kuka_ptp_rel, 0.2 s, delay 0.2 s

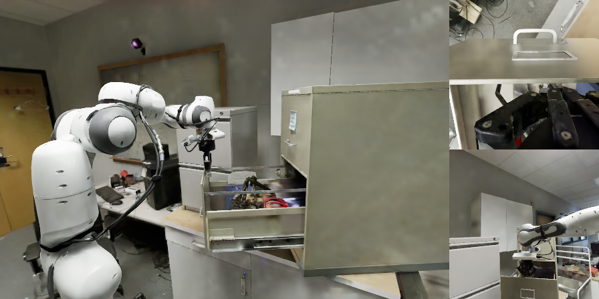R joints -3 2 7 -100 -1 102 60, 573 37 407, 0 -1 -100, 83 56 -1, 0. Camera -180 -550 739, 82 53 -22, 54 -84 -4

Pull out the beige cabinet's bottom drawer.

PTP_REL {A1 -0.07, A2 -0.06, A3 -0.03, A4 -0.02, A5 -0.01, A6 -0.05, A7 -0.13}
GRIP(0.0)
